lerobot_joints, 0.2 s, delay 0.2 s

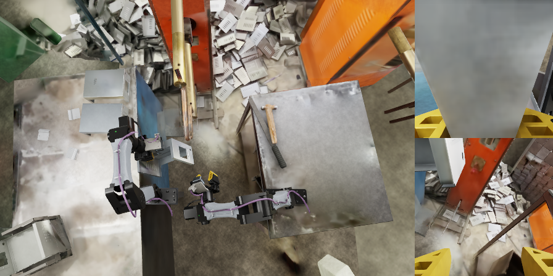R joints 99 123 78 -54 69 74, 97 67 72, 93 9 -35, 24 -88 42, 56. L joints 13 83 64 -83 15 92, 197 311 127, -12 -30 -95, -96 -19 19, 34. Camera 23 -6 1257, 21 5 -98, 0 -100 -5
{"right_j1.pos": 99.2, "right_j2.pos": 123.1, "right_j3.pos": 77.6, "right_j4.pos": -53.9, "right_j5.pos": 69.4, "right_j6.pos": 73.8, "right_grip.pos": 60, "left_j1.pos": 13.0, "left_j2.pos": 82.6, "left_j3.pos": 64.0, "left_j4.pos": -82.7, "left_j5.pos": 15.4, "left_j6.pos": 91.6, "left_grip.pos": 36}

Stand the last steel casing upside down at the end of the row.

{"right_j1.pos": 99.5, "right_j2.pos": 123.2, "right_j3.pos": 77.9, "right_j4.pos": -54.2, "right_j5.pos": 69.4, "right_j6.pos": 74.1, "right_grip.pos": 60, "left_j1.pos": 25.9, "left_j2.pos": 68.0, "left_j3.pos": 63.1, "left_j4.pos": -76.6, "left_j5.pos": 13.1, "left_j6.pos": 97.2, "left_grip.pos": 0}
